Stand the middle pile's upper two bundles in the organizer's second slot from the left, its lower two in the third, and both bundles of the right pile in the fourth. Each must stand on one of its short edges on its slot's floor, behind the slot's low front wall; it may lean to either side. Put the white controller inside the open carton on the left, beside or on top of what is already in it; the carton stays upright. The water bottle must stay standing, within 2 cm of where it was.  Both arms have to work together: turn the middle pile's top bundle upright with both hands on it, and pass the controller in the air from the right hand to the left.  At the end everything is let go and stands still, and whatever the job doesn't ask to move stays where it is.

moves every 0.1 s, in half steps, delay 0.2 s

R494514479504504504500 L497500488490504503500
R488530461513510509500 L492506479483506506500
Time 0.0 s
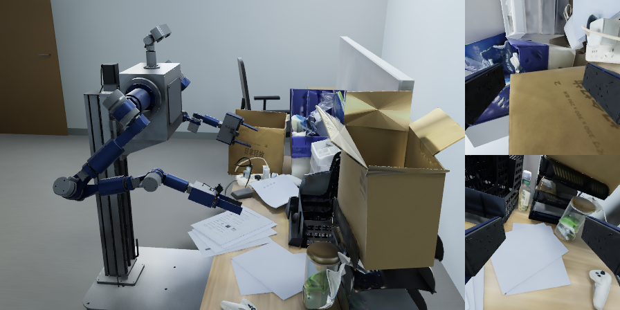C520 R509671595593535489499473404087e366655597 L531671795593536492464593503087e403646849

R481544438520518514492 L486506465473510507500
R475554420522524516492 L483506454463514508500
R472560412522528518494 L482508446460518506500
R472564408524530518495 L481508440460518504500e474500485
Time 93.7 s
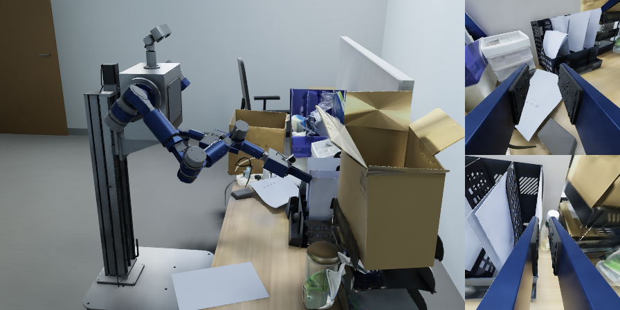C520 R571657625589543483488487402009e466628576 L511670747589517457454516412031e392652832

R403550478462502506508
R403550476464502504508
R402548472464500504511
R400546471464500506509
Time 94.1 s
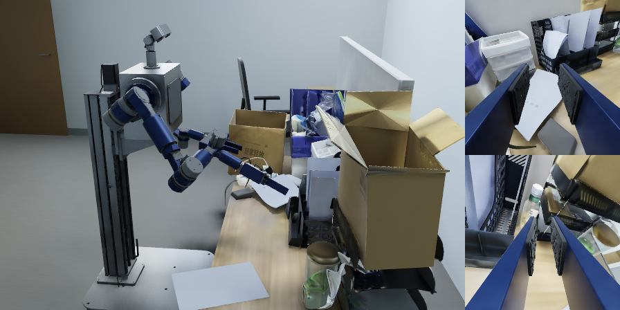C520 R549668620586540469486459410016e459636576 L511670747589517457454516412031e392652832

R400546469466500506510e447542496
R400546469466498504508e441542492
R396546467468498505510
R396544469468496505508
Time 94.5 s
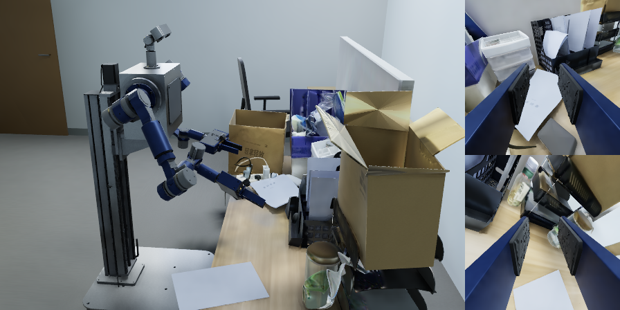C520 R528677615585533460489437423032e451643576 L511670747589517457454516412031e392652832

R398544467468496505510
R396544467469496507509
R396542467469496507511e435526493
R396542467470496505508e429526496
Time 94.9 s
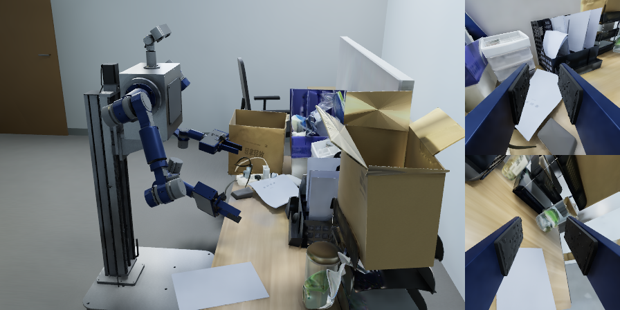C520 R505687607585526455494420441047e440649574 L511670747589517457454516412031e392652832

R394544467471496507505
R394544469471496507500
R398542473473496507500
R405540474475496507500
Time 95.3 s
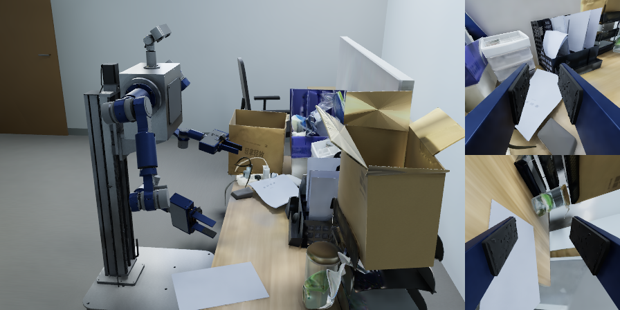C520 R482696600585520452499408461059e427653573 L511670747589517457454516412031e392652832

R425530480481496506500
R444522484485498506500e456508505
R471512493492500501500e470504503
R492504499
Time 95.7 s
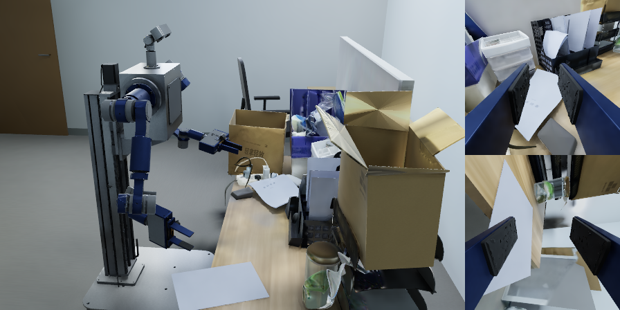C520 R464704594586515451505403478059e416656574 L511670747589517457454516412031e392652832

hold
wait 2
R506536503
R510570503500498502500
R512582499
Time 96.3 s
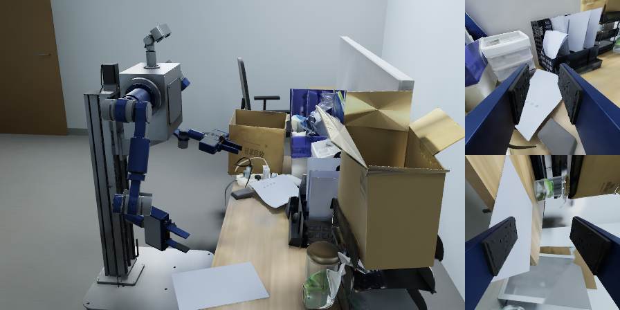C520 R462706594586514451505402480059e413657576 L511670747589517457454516412031e392652832

R513586495
R530560483
R547532471
R549514469
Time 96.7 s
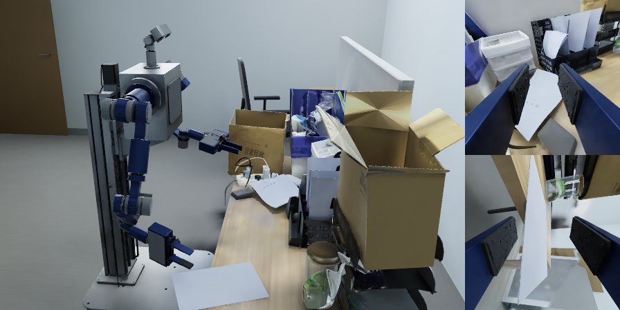C520 R465723593586515452506402480059e412661582 L511670747589517457454516412031e392652832

R543504471e510492483
R525498485500500498486e501494488
R508494497500500498486
R500486500500500500476
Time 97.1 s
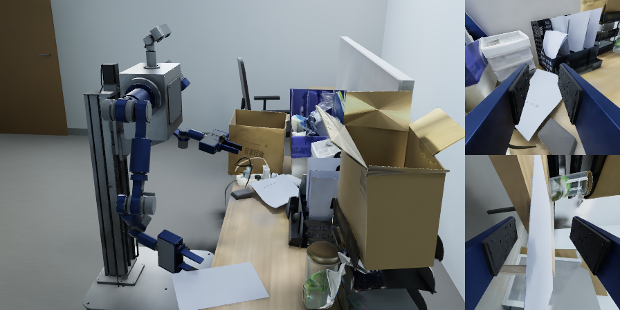C520 R475726587586515451506402480055e415660581 L511670747589517457454516412031e392652832

R500478500500500500480
R500476498500500500476
R500476498500500500480
R502482496500500500483
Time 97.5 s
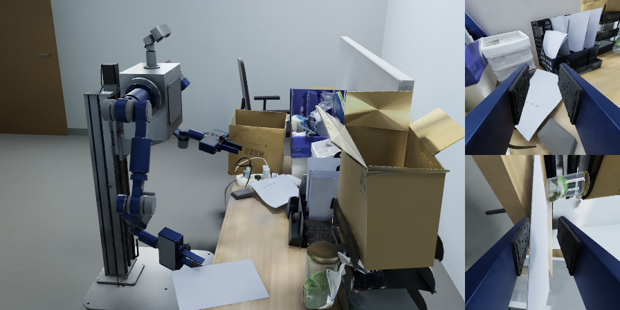C520 R475723588586515452505402480023e415659579 L511670747589517457454516412031e392652832

R502486496500500500488
R500492498
hold
hold
